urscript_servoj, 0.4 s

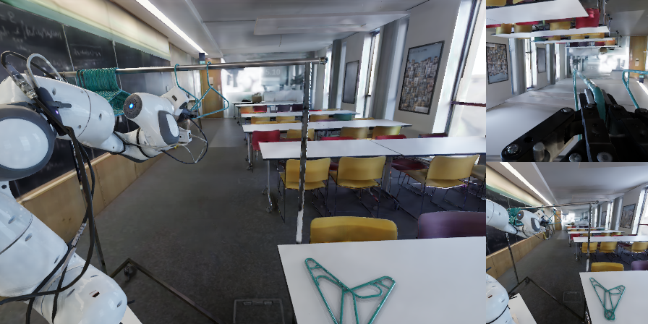R joints 10 -23 11 -134 -20 192 24, 556 281 661, 90 39 -20, -40 92 1, 9. Camera -49 -525 772, 71 64 -31, 66 -75 -3
servoj([0.1798, -0.3991, 0.1887, -2.3367, -0.3536, 3.3456, 0.4190])
rq_move(230)

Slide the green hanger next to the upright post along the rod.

servoj([0.1850, -0.3929, 0.1830, -2.3598, -0.3615, 3.4065, 0.4062])
rq_move(255)
